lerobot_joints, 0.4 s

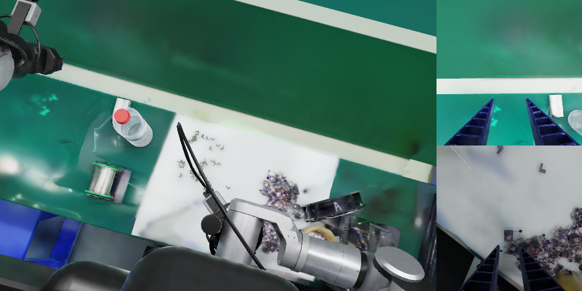R joints -38 -29 75 -115 -34 93 -54, 153 -70 32, 0 0 -100, 80 -60 0, 31. L joints -13 60 0 -92 57 70 83, 424 453 164, 44 0 -90, -1 -100 0, 50. Camera 185 -6 1056, 16 4 -99, 27 -96 0
{"right_j1.pos": -38.5, "right_j2.pos": -29.4, "right_j3.pos": 75.4, "right_j4.pos": -115.2, "right_j5.pos": -33.7, "right_j6.pos": 93.4, "right_j7.pos": -54.1, "right_grip.pos": 30, "left_j1.pos": -12.8, "left_j2.pos": 60.4, "left_j3.pos": 0.3, "left_j4.pos": -92.3, "left_j5.pos": 56.7, "left_j6.pos": 70.0, "left_j7.pos": 82.9, "left_grip.pos": 48}

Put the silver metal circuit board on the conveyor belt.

{"right_j1.pos": -39.5, "right_j2.pos": -28.5, "right_j3.pos": 76.8, "right_j4.pos": -112.5, "right_j5.pos": -34.1, "right_j6.pos": 91.4, "right_j7.pos": -53.8, "right_grip.pos": 31, "left_j1.pos": -12.8, "left_j2.pos": 60.4, "left_j3.pos": 0.3, "left_j4.pos": -92.3, "left_j5.pos": 56.7, "left_j6.pos": 70.0, "left_j7.pos": 82.9, "left_grip.pos": 49}
